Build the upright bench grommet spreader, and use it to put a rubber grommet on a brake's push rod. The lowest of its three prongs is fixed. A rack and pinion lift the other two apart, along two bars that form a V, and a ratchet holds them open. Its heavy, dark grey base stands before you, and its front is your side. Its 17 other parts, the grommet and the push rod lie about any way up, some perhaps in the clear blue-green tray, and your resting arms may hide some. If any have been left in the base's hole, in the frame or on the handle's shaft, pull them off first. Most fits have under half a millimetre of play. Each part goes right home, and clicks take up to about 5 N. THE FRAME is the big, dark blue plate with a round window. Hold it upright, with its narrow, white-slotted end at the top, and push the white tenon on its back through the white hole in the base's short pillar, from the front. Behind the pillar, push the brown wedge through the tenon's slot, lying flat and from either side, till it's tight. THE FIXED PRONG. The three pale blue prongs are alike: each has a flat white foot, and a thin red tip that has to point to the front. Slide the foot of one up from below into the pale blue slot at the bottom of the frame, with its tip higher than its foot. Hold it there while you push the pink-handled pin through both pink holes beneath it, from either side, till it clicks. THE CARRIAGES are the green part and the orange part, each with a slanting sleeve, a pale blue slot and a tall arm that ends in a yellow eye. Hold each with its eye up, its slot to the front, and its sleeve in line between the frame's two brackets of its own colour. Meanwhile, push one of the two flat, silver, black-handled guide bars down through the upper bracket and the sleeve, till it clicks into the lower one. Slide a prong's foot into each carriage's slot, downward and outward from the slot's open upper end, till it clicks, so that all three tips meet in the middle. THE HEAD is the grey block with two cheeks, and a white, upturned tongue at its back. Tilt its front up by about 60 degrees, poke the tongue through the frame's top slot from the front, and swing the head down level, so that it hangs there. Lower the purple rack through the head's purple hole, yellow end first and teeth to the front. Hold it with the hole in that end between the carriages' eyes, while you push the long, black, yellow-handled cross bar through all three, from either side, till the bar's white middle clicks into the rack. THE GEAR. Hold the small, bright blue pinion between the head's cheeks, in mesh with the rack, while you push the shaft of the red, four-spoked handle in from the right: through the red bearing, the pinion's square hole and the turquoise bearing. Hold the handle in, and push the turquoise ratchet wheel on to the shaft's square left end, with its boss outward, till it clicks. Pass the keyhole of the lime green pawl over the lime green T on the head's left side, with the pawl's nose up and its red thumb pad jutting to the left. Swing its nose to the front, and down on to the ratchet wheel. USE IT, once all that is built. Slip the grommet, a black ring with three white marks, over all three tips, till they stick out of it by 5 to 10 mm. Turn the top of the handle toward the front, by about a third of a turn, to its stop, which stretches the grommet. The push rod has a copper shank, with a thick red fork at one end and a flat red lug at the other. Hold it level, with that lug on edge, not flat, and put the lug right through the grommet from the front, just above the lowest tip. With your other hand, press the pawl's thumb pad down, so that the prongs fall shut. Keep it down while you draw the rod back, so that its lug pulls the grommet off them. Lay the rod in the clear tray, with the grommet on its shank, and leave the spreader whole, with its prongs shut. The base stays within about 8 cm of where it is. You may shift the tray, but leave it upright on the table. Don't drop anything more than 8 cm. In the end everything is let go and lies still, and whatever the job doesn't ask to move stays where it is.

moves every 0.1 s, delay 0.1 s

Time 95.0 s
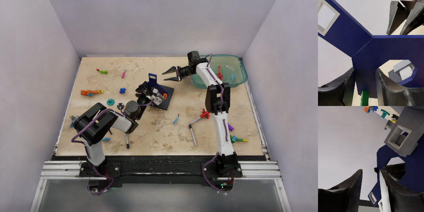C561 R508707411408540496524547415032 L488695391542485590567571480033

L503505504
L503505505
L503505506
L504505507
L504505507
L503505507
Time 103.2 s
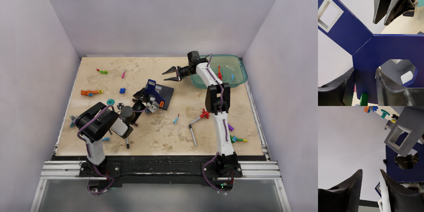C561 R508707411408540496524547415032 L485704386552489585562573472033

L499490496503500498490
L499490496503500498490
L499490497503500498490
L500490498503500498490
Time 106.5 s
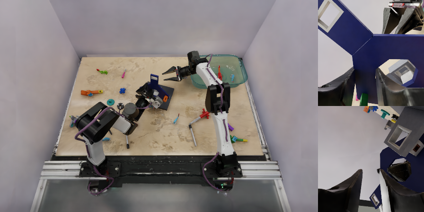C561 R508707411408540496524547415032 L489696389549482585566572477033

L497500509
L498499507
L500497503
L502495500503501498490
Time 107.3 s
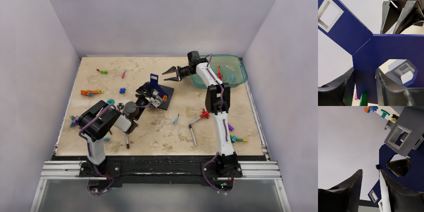C561 R508707411408540496524547415032 L489699392549484586565572476033

L500489499504500497490
L500492499503500498490
L500498500501500499490
L499501500500500500490
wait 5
R501499499505499499500
R501497497509497498500
R502495494516495496500
R502491492521493494500
R503487490525491493500
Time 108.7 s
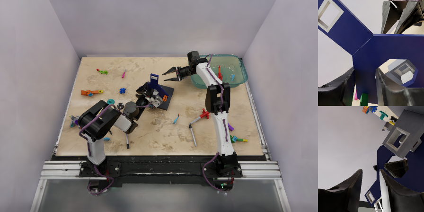C561 R508708411409541497526552419032 L489699392549484586565572476033

R504482487527490493500
R503476487530488493500
R502472486532488493500
R502473486532487493500
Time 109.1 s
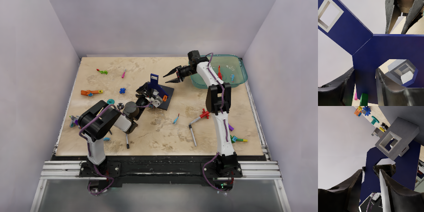C561 R510708408412547498536565433032 L489699392549484586565572476033

R501476485531486493500
R501480484530486493500
R501484484529486493500
R502485485529486494500
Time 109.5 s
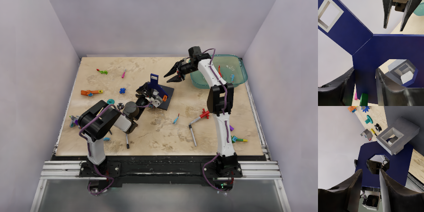C561 R511704405414551501546578457032 L489699392549484586565572476033

R502484485529485494500
R502484486529485494500
R502485486529485494500
R502486485529485494500
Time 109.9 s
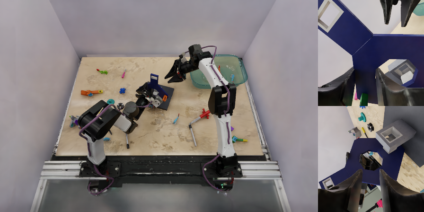C561 R512701402416555503553583483032 L489699392549484586565572476033

R502486485529486495500
R502486488531486496505
R501486491532486496505
R500485494534485497505
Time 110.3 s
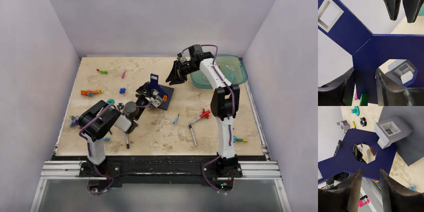C561 R513700397418557504558582506035 L489699392549484586565572476033

R499486495534485497500
R499487494534485497500
R499487494534486497500
R499487495534486498500
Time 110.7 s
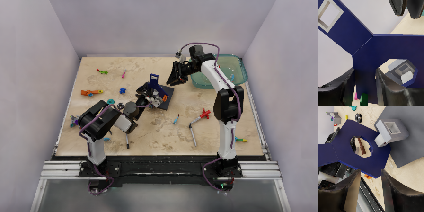C561 R514698394419558507557575533037 L489699392549484586565572476033

R498486496534486498500
R498486496535486498500
R498488495535486498500
R498489494535487498500
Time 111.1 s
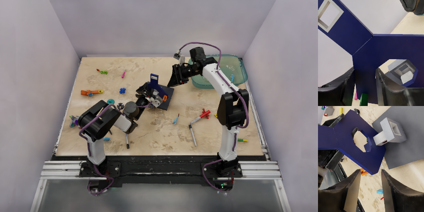C561 R515697390419557511552563557037 L489699392549484586565572476033

R497488495535487499500
R497489496535487499500
R497489496536487499500
R496491496535488499500
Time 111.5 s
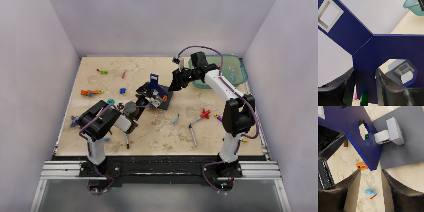C561 R515697385418555515545546576037 L489699392549484586565572476033

R496491496534489499500
R495489501529491499500
R492490505524493500500 L500498500
R490492508520495500500
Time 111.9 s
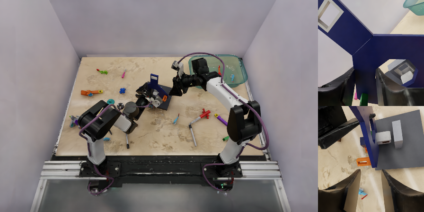C561 R515698381417552519537527589037 L489699392549484586565572476033

R489496506517496500500
R489497504515497500500
R490494504515497500500 L500498500
R492491505513498500500
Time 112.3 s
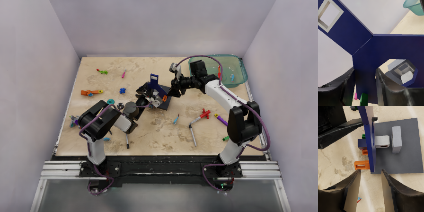C561 R513700381416551520533518593037 L489699392549484586565572476033

R494489506511499500500 L500498500
R496489506509500501500 L500498500
R497490505508500501500
R497490504507500501500
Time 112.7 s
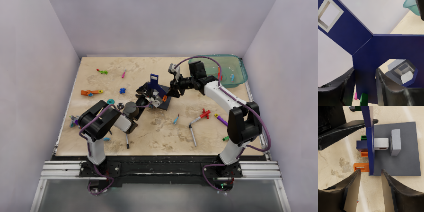C561 R512700381416550521532514594037 L489699392549484586565572476033

R497490503507500500500
R497491503506500500500
R498494502504500500500
R499498502
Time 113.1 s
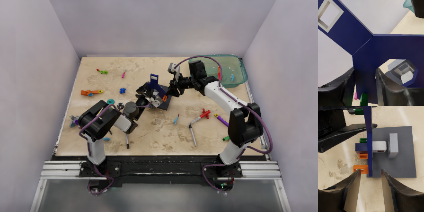C561 R511697382416548523532509594037 L489699392549484586565572476033

hold
R501502500
R501502500
R500502500
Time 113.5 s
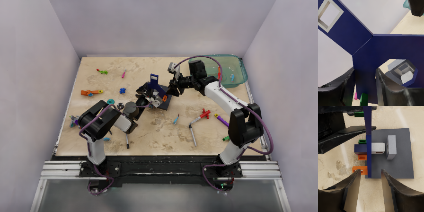C561 R511697383416548524532508594037 L489699392549484586565572476033

R500502500
R500502500
R500502500
hold
R500502500
R495505500
R490507500499499501500
R485510502
R482513503
R482516505
R483517507497501500500
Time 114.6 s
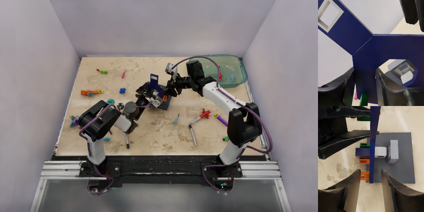C561 R507697382415547523530507595037 L489699392549484586565572476033

R484514508
R485511508
R486507508
R489502508
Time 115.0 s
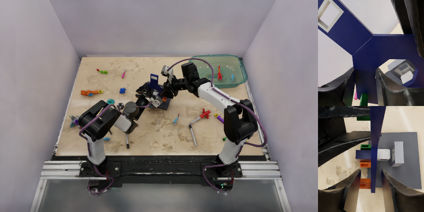C561 R504702382415549522530509595037 L489699392549484586565572476033

R490500509
R490500509
R488501509
R487502509
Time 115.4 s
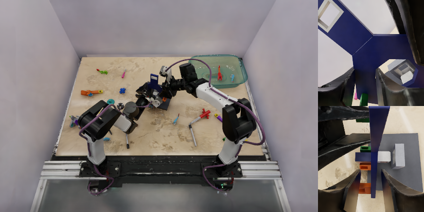C561 R502703383416549522530509595037 L489699392549484586565572476033

R489501508
R492499508
R494497508
R495496508
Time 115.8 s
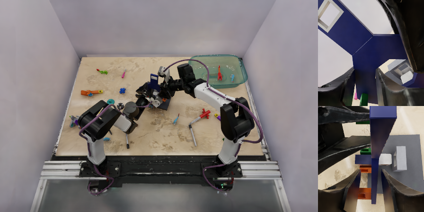C561 R500705383416549522530509595037 L489699392549484586565572476033

R495497507
R495498507
R496499505
R497499503
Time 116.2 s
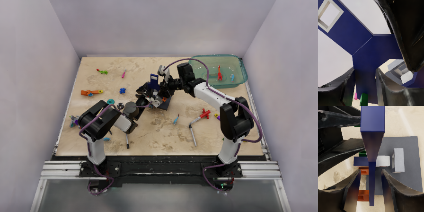C561 R499704385415548523531509595037 L489699392549484586565572476033

hold
hold
hold
hold
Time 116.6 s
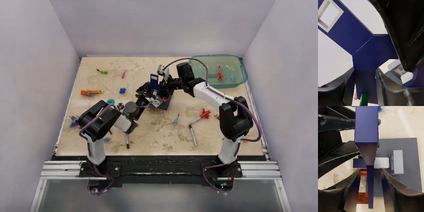C561 R499704385415548523531509595037 L489699392549484586565572476033

hold
R501501500500500500462
R501501500500500500462
R501501500500500500476
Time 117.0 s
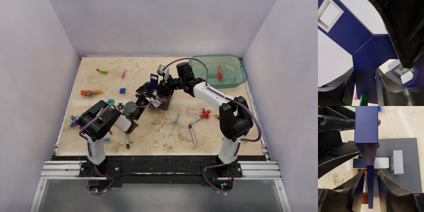C561 R499704385415548523531509595016 L489699392549485586565572476033

R500500499500500500493
R500501499500500500493
R501501499500500500493
R500501499
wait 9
L500498500
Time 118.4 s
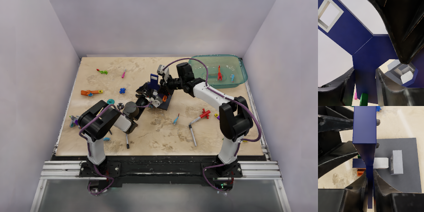C561 R499704385415548524531509595008 L489699392549485586565572476033

L500498500
L500498500
L500498500501500500515
L500498500501500500515
L500498500501500500514
R500498500
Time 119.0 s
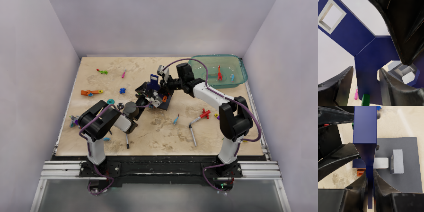C561 R499705385416548524531509595008 L489699392549484586565572476046

R500497500
R500497500
R500497500
R500497500 L498500496
R500497500 L496501492
R500497500 L494502489
R500497500 L493502486
R500497500 L493500486
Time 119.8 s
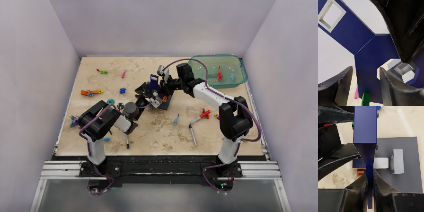C561 R499705385416548524531509595008 L488700391549485586564573476046

R500497500 L493496487
R500497500 L493494487502500498500
R500497500 L493494486503500498500
R500498500 L495493488503500497500
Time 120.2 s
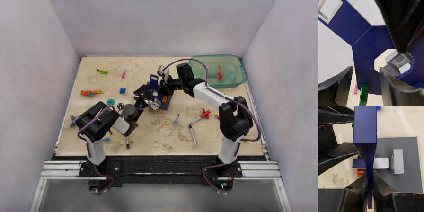C561 R499705385416548524531509595008 L486702388549488586563573474046

R500498500 L497493490503500497500
R500498500 L498493492503500497500
R500498500 L498494493503500497500
R500498500 L498494493503500497500
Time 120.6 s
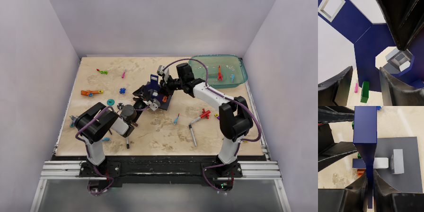C561 R499705385416548524531509595008 L486701387549488586563573474046

R500498500 L498494493503500497500
R500498501 L499493494503500497500
R500498501 L500492496504500497500
R500498501 L500491498504500497500
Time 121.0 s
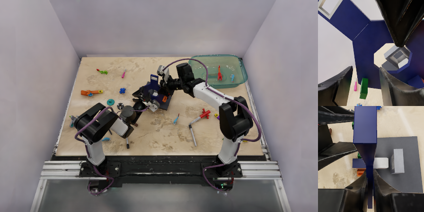C561 R499705385416549523531509594008 L485702386550489586563573473046

R499498501 L499491499504500497500
R499498501 L499490499504500497500
R500498501 L499490499504500496500
R499498501 L499490500505500496500
R499498501 L499489500505500496500
R499498501 L499496499501500498500
L498502497499500500500
L497507494497500502500
L496512492495500504500
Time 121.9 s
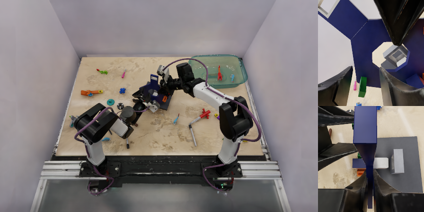C561 R499704385416548523531509594008 L485703385550490586562573473046

L496509491494501505500
L497508490494501506500
L497505488493502507500
L497510486491503509500
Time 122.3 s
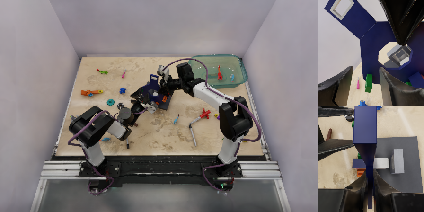C561 R499704385416548523531509594008 L483698382549486586564573475046

L497516484488503512500
L498525484486503515500
L499532483484504517500
L498537483483504519500
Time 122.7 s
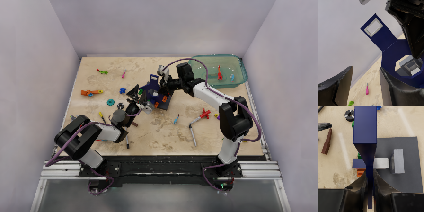C561 R499704385416548523531509595008 L480685377549476584568571480046

L496538480482504521500
L495537476482505521500
L495541474482505522500
L495547474481505524500
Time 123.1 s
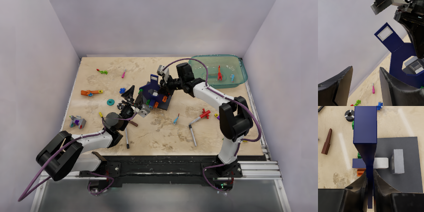C561 R499704385416548523531509595008 L476676369550473582568571482046

L499558478478504527500
L501565481477503530500
L504571487475501534500
L505574495475500532500
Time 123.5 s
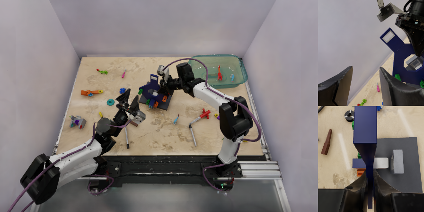C561 R499704385415548523531509595008 L474671360554475580564574481046

L504575499475497534500
L507569504476494536500
L511561506477492539500
L516554511480490541500
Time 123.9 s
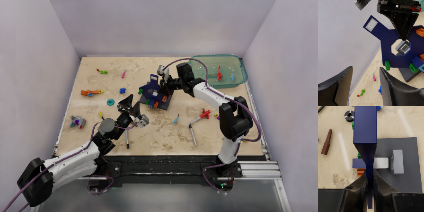C561 R499704385415548523531509595008 L476680358556492583551582473046

L517555515481488543500
L518561515483488545500
L518561514485488545500
L519560511488488544500
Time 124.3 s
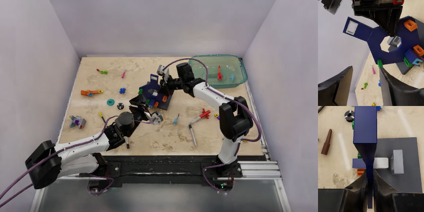C561 R499704385415548523531509595008 L485687363548513587533589469046

L520559510490489543500
L511551506491491537500
L509550503493492536500
L510549502494492536500
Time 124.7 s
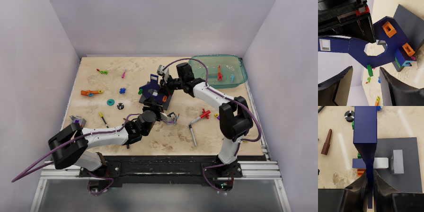C561 R499704385415548523531509595008 L495697366537526589514594467046

L510546501494494533500
L512551499494495534500
L508551497495495534500
L508546497496495532500
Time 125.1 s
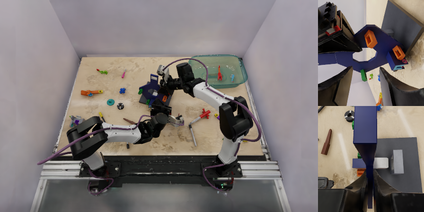C561 R499704385415548523531509595008 L502705367528531591500595468046

R500499499 L506546496496496531500
R500498498502500499493 L501541495497496529500
R499498498 L499536496497496527500
R499498497503500499493 L499534496497497526500
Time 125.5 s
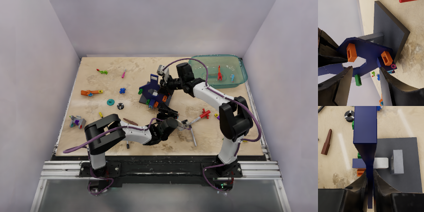C561 R499704385415548523531509595008 L507714366521533592489594469046

R499497497503500498493 L497531496497497524500
R499497497503500498493 L495528496496498523500
R499496496505501497493 L493524497496498522500
R499494495506501496493 L492521497495499520500
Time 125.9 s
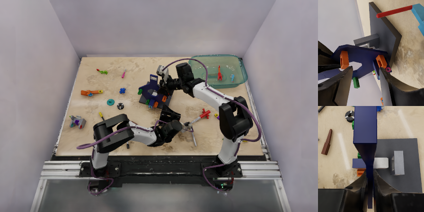C561 R498704385415548523530508595008 L509718366517533593484594470046

R500493495507501496493 L491520497495499520500
R501492495507501496493 L490521497495499520500
R504494498505502496493 L490521497495499520500
R506496501503502496493 L491521497495499520500
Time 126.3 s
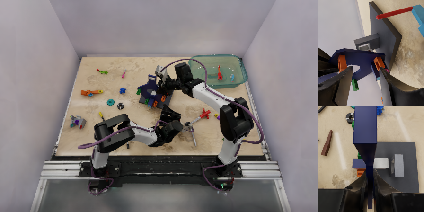C561 R497702384416548525529503596008 L510718366516532593484594471046

R506499501502502496493 L490521496494500519500
R505499500501502497493 L489519495494500518500
R505500500501503497493 L487517495494500516500
R505500500501503497493 L488515496495500515500
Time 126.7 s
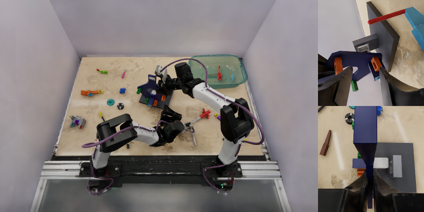C561 R497701384416548525529501596008 L510719366514533593479593470046

R505500500501503497493 L490513496495500512500
R505500500501502497493 L491512497496500511500
R504499499500502498493 L493509497496500508500
R503499498 L494507498497500506500
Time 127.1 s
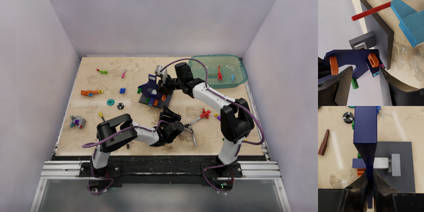C561 R498701385417549527531500595008 L508721366512536592472591468046

R502499498 L496505498498500504500
R501501498 L498503499
R500503498
R500504498
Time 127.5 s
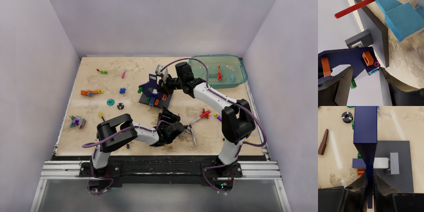C561 R498700385418549528532499595008 L507723365510539592468588466046

R499504498
R499504498
R500504499
R501504501
R501504501
R501504501
R501504501
R501504501
R501504501
R501504501
R501504501
R501504501
R500504500
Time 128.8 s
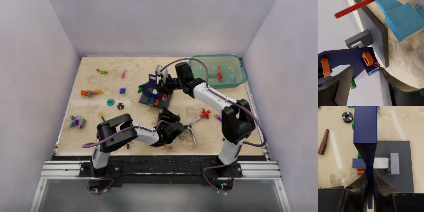C561 R498700385417549528532499595008 L507723365510539592468588466046

R500503500
R499503500
R500503500
R499503499
R499503500
R499502500
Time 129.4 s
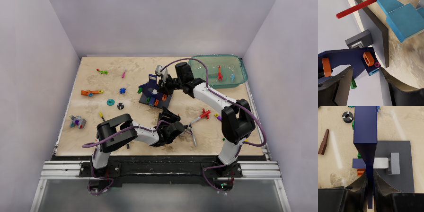C561 R498700385417549528531499595008 L507723365510539592469589466046

hold
hold
hold
hold
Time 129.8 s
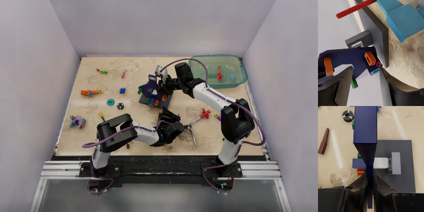C561 R498701384417550527531500595008 L507723365510539592469589466046

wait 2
R501498501
R502498503
R502498504
R503498505
R503498506
R503497508
R502496508
